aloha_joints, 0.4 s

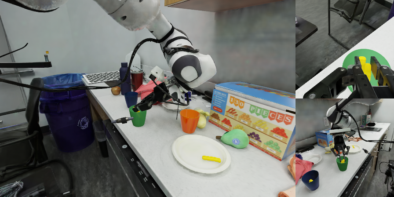R joints -5 34 0 -94 39 87 38, 539 126 79, -46 68 -57, 83 56 0, 23. Camera 178 -342 357, 63 69 -37, 73 -68 -1
[-0.087, 0.598, -0.006, -1.639, 0.686, 1.511, 0.655, 0.26]

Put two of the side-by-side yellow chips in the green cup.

[-0.084, 0.590, -0.007, -1.644, 0.682, 1.517, 0.654, 0.43]
